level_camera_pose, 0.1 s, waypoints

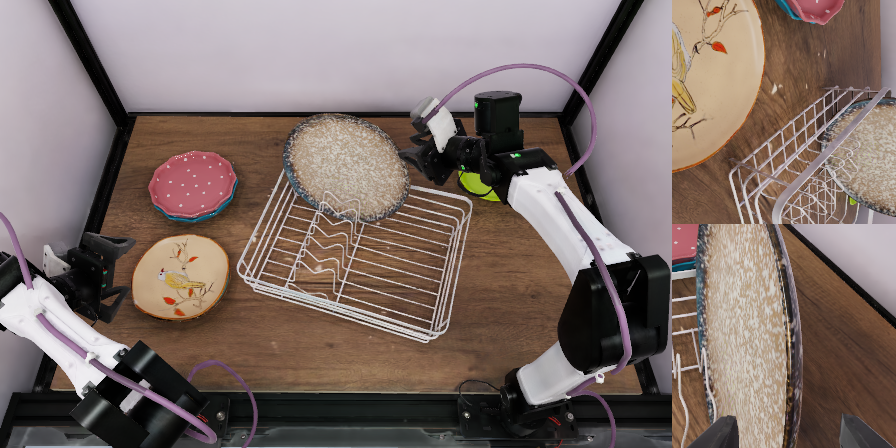R 130 674 594, -67 49 56, 59 -12 80, 35. L -357 727 380, 35 63 70, 26 -78 57, 87. Camera 935, -1 84 54, 100 1 0
R533668398433549556559488580035 L411682345535563570526422557087

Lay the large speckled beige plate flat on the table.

R531670400433549556559488580036 L411682345536562569526422557088
